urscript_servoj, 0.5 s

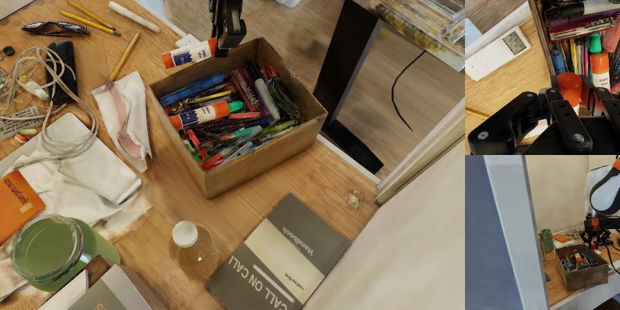R joints -6 14 10 -127 -15 149 45, 586 41 148, 16 -6 -99, 46 89 2, 27. Camera 835 373 572, -28 -34 -89, -77 64 0
servoj([-0.1017, 0.2369, 0.1801, -2.2182, -0.2630, 2.5953, 0.7771])
rq_move(177)

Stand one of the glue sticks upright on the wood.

servoj([-0.3095, 0.3274, 0.2556, -2.0651, 0.2133, 2.4297, 0.5514])
rq_move(255)
